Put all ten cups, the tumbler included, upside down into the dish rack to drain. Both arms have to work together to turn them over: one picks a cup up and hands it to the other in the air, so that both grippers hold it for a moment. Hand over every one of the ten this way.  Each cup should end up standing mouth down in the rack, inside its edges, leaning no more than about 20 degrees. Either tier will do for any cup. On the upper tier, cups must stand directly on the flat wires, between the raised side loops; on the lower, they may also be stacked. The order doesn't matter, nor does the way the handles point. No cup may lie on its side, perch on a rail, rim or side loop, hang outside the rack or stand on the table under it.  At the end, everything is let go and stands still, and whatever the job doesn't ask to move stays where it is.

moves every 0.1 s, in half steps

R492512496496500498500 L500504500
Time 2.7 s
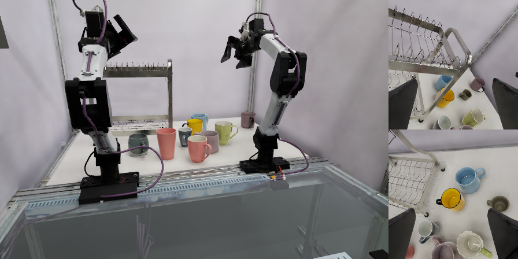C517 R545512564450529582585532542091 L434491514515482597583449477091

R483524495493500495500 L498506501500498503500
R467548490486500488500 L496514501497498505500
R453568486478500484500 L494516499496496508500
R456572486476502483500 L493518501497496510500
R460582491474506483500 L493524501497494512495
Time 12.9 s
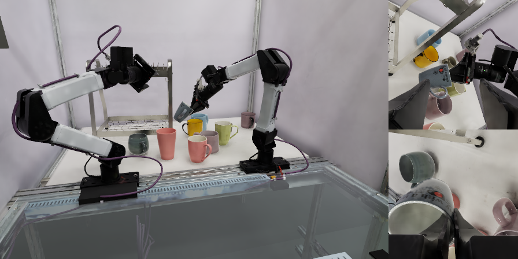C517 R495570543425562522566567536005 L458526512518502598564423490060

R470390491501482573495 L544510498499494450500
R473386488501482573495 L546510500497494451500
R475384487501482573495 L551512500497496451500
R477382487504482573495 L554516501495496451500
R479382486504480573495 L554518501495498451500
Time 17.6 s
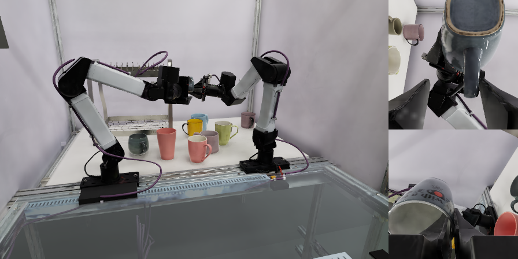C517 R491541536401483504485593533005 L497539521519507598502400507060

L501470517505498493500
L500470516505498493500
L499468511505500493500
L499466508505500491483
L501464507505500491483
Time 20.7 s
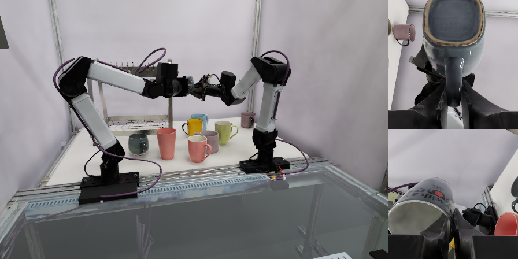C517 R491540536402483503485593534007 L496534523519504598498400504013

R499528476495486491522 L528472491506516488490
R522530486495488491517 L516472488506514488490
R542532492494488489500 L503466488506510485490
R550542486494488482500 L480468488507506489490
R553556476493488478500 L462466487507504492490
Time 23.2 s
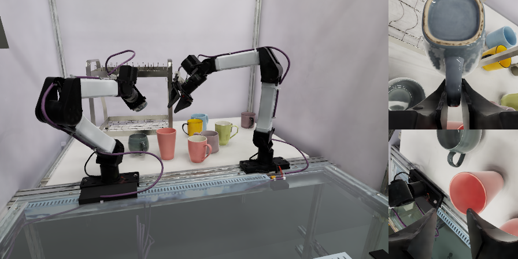C517 R476560517427568506561561550038 L438558526491534594581448527013

R527582473499492427500 L428498531504502548490
R530580474499490427500 L426498535505500549490
R534578476499490427500 L428494538507500548490
R537576476497492428500 L432486540510502545490
R543570474495492438500 L451470541517504535490
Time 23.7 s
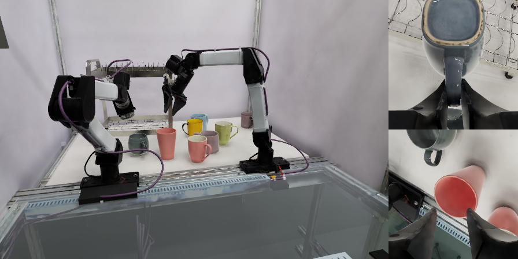C517 R473565518448585510575540552038 L422568526478541588592478533013

R546566471494492441500 L458460543521504530490
R548560470494492447500 L465456543523504526490
R542554472493490449500 L463454544523502523490
R539552472493490455500 L466454542523500520490
R542552472491490456500 L474452541524500517490
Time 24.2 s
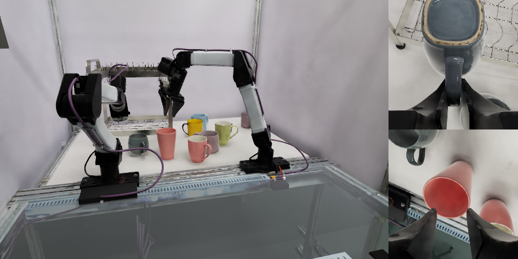C517 R473567519463592512581526552038 L415571527472540587594494533013

R541548471490490462500 L484448541526502510490
R538544470490490465500 L485448540526502507490
R537544469491490466500 L484448538526500507490
R535544470491490466500 L481450538526500507490
R533546471490490465500 L481452538525500509490
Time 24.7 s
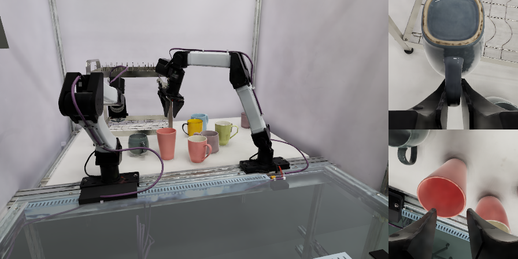C517 R474568519469594513583520553038 L412572528470539587595501532013

R533544471490492465500 L481452538525500509490
R533544471490492467500 L487450535525500506490
R537542469489492470500 L493446536527500502490
R537540469491492472500 L496444534527500499490
R535538470489492473500 L496444534527500499490
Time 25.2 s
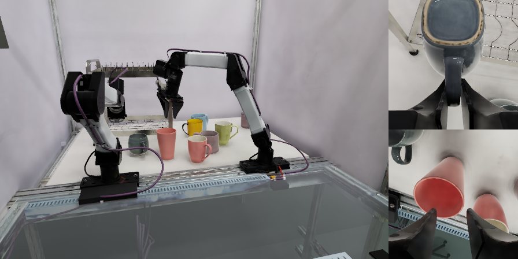C517 R474570518474596512583516553038 L411573528469539587595504532013

R532536473490492475500 L496446534527500499490
R527526479492494481500 L496446534527500499490
R520512487494496489500 L498446532526500497490
R512500493 L499450528524500499490
R505496496 L500454523522500498490
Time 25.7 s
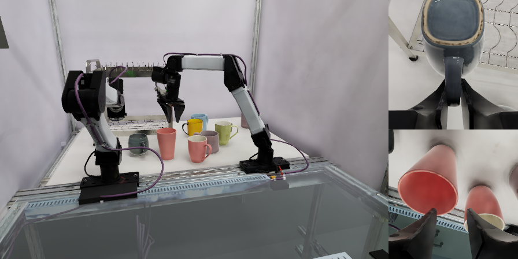C517 R478574515483598509583509555038 L410571530469535588595503532013

R503496498 L502458519519500498490
R500496497 L501466514514500499490
L502476509509500498490
L501484504
L500488503
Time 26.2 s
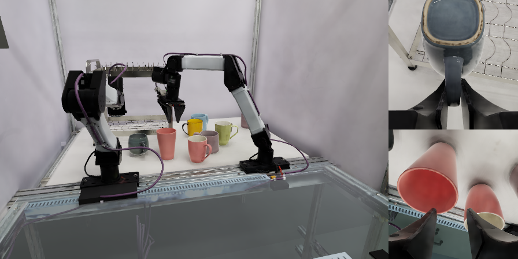C517 R478574515483598508583510555038 L410567532469529591595500532013

L500492503
R500496503 L500494500
R500496503
R498494504 L499504498
R498494504 L500504497
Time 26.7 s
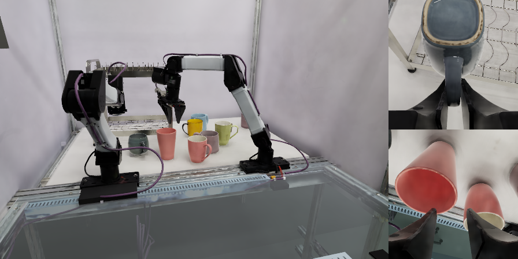C517 R478575515484598507583509555038 L410566533469528591595500532013

R497492502 L500504497
R497494502 L500504497
R497496502 L500504497
L500504497
L500504497
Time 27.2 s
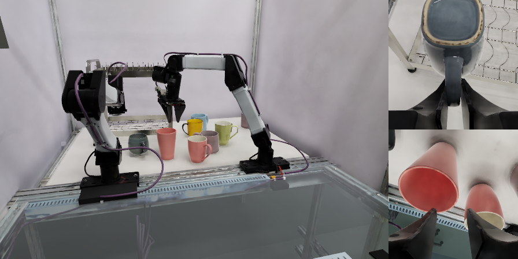C517 R478574515482598508583510556038 L410566533469528591595500532013

L500504497
hold
hold
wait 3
R500510500 L497490512508502501490
R500516500 L494480525515504503490
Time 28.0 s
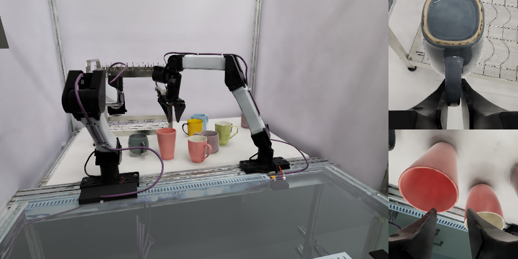C517 R478574515482598508582511556038 L410566533469529591595500532013

R502534499 L483486544519504505490
R503550498 L472494558522504506490
R503556498 L463506567519504508490
R497550500 L460510569519504508490
R494538502502500506500 L462514571517504509490
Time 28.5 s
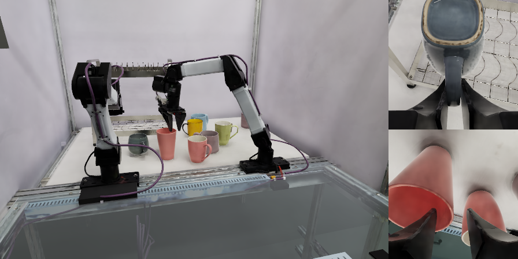C517 R479585514486599507583508555038 L403570543468524592594498533013

R494532502503500508500 L464512574516504508490
R494520502503500508500 L471510579513504507490
R496514501502500506500 L474502587513504507490
R496504501502500506489 L478498591513504507490
R499498498501500504489 L479504590511504507490
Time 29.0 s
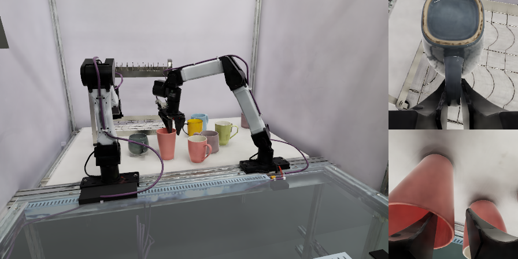C517 R478589515483598507583510555033 L398578557468524592594498533013

R503498498501500502491 L477512584507502505490
R506496498 L476518580502502506490
R506496498 L475514575501502504490
R505496496 L473506572501502504490
R506496498500500500471 L473504569500504503490
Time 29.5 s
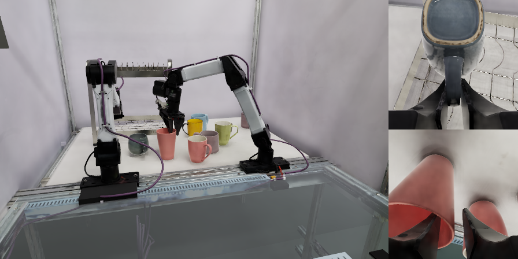C517 R478589515483598508583510555023 L394581573468525592594498533013

R503498498500500500471 L471506566497504502490
R503500498500500500482 L473518562491504502490
R503504498 L474528561487502500490
L478536556483502498490
L483536549483502498490
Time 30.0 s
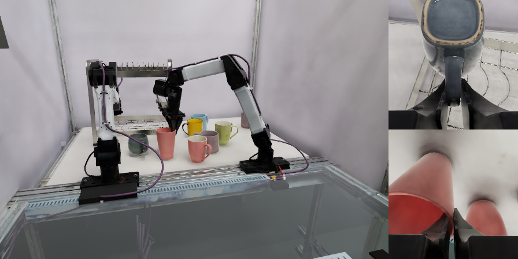C517 R478588515482598508583510556004 L388581587468525591594497533013

L488534533484504500490
L492538522480502498490
L495540517476502496490
L495538514478502494490
L499542506475502494490
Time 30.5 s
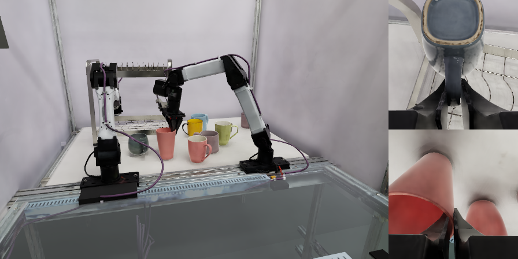C517 R478588515482598508583510556004 L387583593469533589594498534013

L502548496472502494490
L504550492471504492490
L505546491475504494490
L507546489477504493490
L506546488477502493490
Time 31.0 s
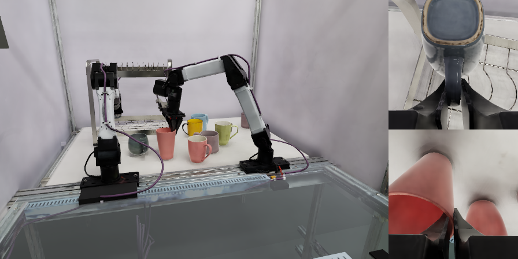C517 R478588515482598508583510556004 L387587593471544585594499533013

L505538491481502495490
L504532492486502495490
L504526492490502497490
L503522495493502498490
L503520498
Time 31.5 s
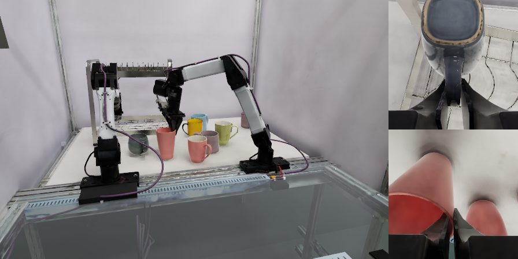C517 R478588515482598508583510556004 L387589592471549582594500533013

L503518498
L502516499
L502510499
L502504499
hold
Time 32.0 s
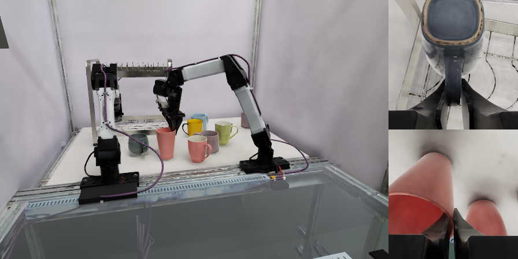C517 R478588515482598508583510556004 L388591592473551581595499532013

hold
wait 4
L499508496497500500517
L501518492494500499517
L501522489492500499516
L503528485490500497500
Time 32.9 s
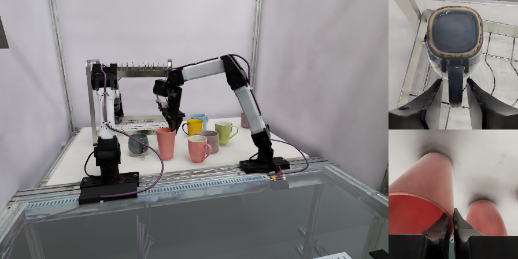C517 R478588515482598508583510556004 L388591592472551582595499532029

L506520478494500499500
L508510471497500500500
L515500445501500502500
L523492419505500503500
L526482401507500502500
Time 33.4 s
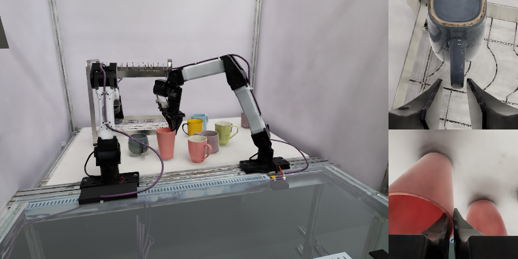C517 R478588515482598508583510556004 L390592585472550582595499532029

L525472402511500504500
L521478417508500504500
L521498413
L520514406500500503500
L520526403
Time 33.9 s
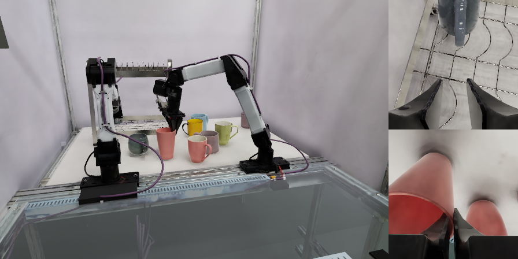C517 R478588515482598508583510556004 L393587570472544585595498532029

R500488500501500502496 L522522399
R497476500502500506496 L521512400
R496470501503500508496 L519514404
R493442501510500515496 L519508401493500501500
R491416502514500524496 L521506400492500499500
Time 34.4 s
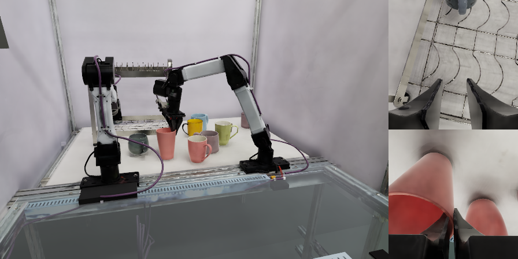C517 R479588514483598508582510556004 L397583555471540587595498532029

R488404507518500529496 L520512406489500499500
R490398516524502537496 L527516402485500494500
R494408522526504540496 L533520400481500489500
R494430522526504536496 L534536407477500487500
R490436526528504539496 L550532415473500478500
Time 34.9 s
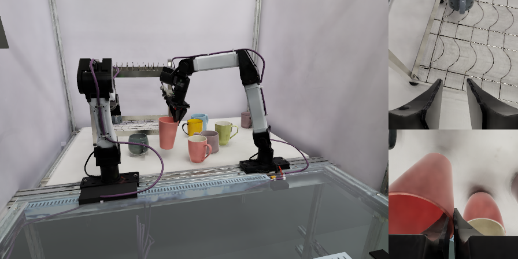C517 R481575513470594517580516558004 L400572543470534589594497533029

R484438528532502544496 L564532427468500469500
R482442529532502544496 L568540434466500466500
R482434532533502548496 L575520444468500462500
R476426534535502551496 L576504448470500462500
R476428534535502551496 L575502449469498461500
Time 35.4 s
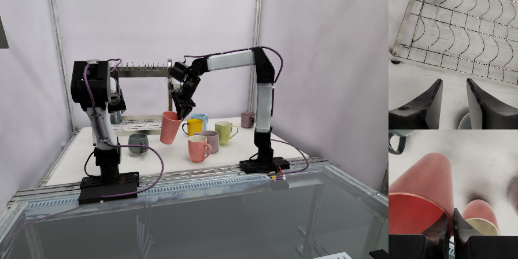C517 R485571514456585528577521560004 L411566537479544587594483531029

R478426533537502550496 L578502447468498462500
R476422534537502550496 L578504444466498460500
R477424536535502548496 L574508445465498462500
R479422534537502550496 L574504445465498462511
R482420535537502550496 L575500444466498463511
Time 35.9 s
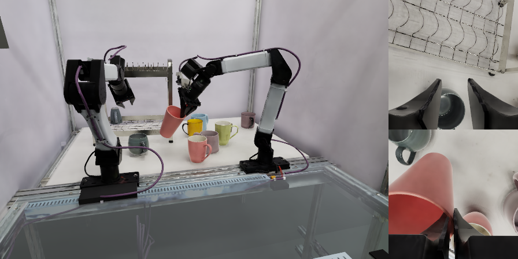C517 R488567515442572538573525564004 L425556533491553584589467530036

R483418531537502550496 L576500445466500463508
R483414531535502551496 L576500445466500463534
R483410531536504553496 L575500446466500463534
R485412530535504551496 L572504449466500466525
R488410530535504551496 L575502449464500464518
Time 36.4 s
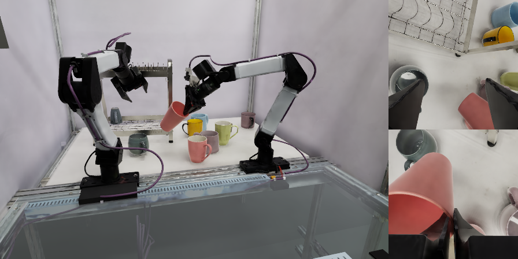C517 R491563516430555546567527569004 L439546528505557582582451530076

R488408530535504551496 L573500450464498464516
R491408530535504551496 L571498452466498466512
R492406529535504551496 L571496452466500466500
R495404527536502553496 L571496452466500466500
R496402524535502551496 L568496454467500468500
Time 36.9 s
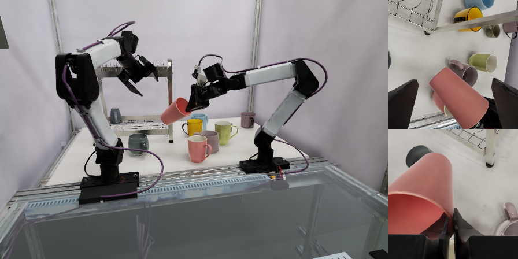C517 R494559518422536552562527574004 L453535524520560578570436531090

R499400524536504553496 L571494454467500468500
R500398526535504554496 L572492456465500469500
R503400526534504552496 L569492458467498470500
R506398523534504552496 L566492461468498472500
R507396522534504552496 L559498462467498475500
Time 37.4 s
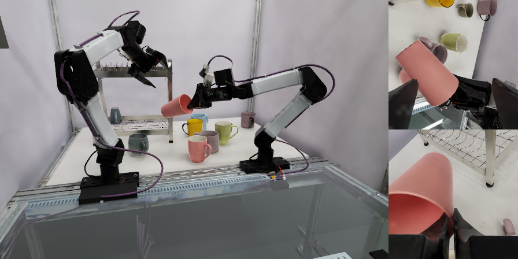C517 R495555518417516554556526579004 L466525519534559573557425534090

R509398521532504551496 L551502465470498478500
R507402522529504546496 L539510472472498484500
R512398521532502551496 L534516476472498487500
R519394521536502556496 L533516477474500490500
R521398517536500556496 L525524480475500494500
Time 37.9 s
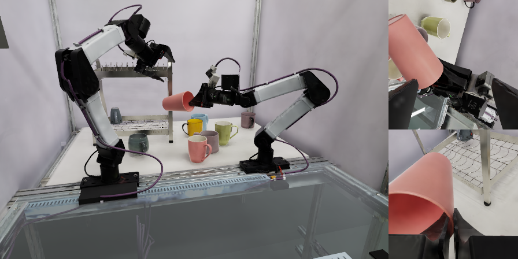C517 R498552521417498555553524581004 L474519516542557570546420537090

R520394512535500554496 L514532482479500499500
R519388508534500552496 L503540485480500503500
R518392506531500549496 L500542487481500505500
R521402507527500545496 L500542487482500506500
R521410507526500540496 L500542487482500506500
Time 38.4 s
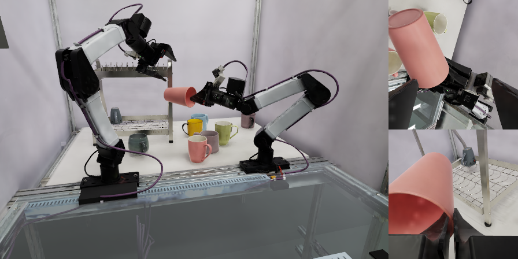C517 R500545522418479553549523584004 L476519516544558569544419540090

R519418505523500536496 L500540490483500508500
R515426503519500531496 L501534492485500507500
R512432503515500526496 L500528497489500506500
R512440503513502523496 L499518498495500504500
R511444504513502520496 L499508498
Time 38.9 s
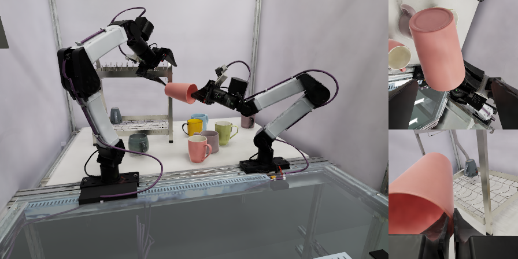C517 R500542522419472551546523586004 L476524514542564564547424545090

R512446506512502519496
R511450504512502519496 L500494500
R510456503508502517496 L498492501
R506462498507500515496 L498492501
R505474496505500509496 L498492501
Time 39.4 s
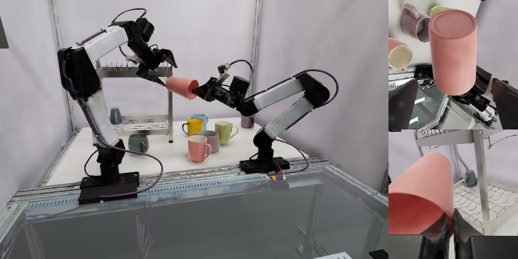C517 R502537522422464551546522586004 L476524514542565564547424546090

R503484498502500506496 L498492501
R500492500 L498492501
L500494503
L500496503
L500496503
L500496503
L500496503
hold
